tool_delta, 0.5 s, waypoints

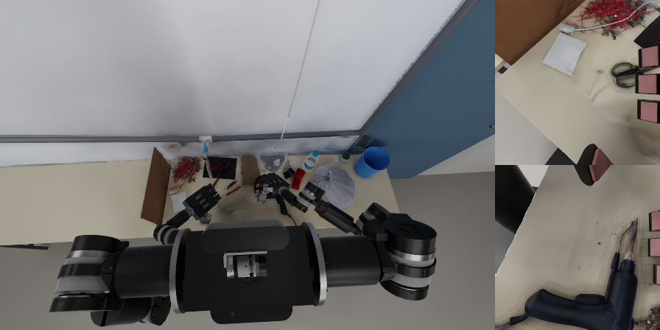R 64 1297 340, -93 36 -9, 29 85 44, 88, tips -32 88 164, 4 181 203, 1 208 181, 5 222 147. L -237 1203 250, 55 78 -28, 17 -43 -88, 79, tips -26 -96 159, -7 -177 185, -14 -201 160, -13 -219 131. Camera 1386, -1 92 39, 100 1 0

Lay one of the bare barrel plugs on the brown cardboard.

R499487492493481496501t500500500i500501501m500500500r499501501 L500500500500500500499t500500500m500500500r500500500
